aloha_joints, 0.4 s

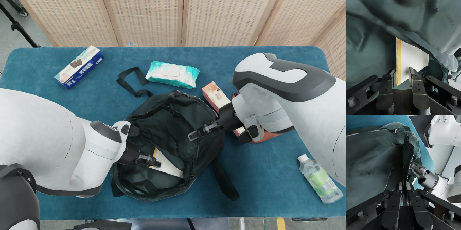R joints 5 3 -1 -143 54 113 65, 371 -57 169, -29 72 -63, -47 46 75, 6. L joints -19 10 7 -159 -82 135 30, 293 73 39, -11 -68 -73, -13 -72 69, 21. Camera 165 -9 841, 37 4 -93, 9 -100 0
[-0.333, 0.182, 0.121, -2.767, -1.430, 2.352, 0.521, 0.25, 0.091, 0.059, -0.010, -2.496, 0.947, 1.972, 1.133, 0.07]

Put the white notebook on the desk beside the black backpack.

[-0.327, 0.155, 0.148, -2.763, -1.309, 2.345, 0.428, 0.00, 0.091, 0.059, -0.010, -2.496, 0.948, 1.972, 1.133, 0.00]
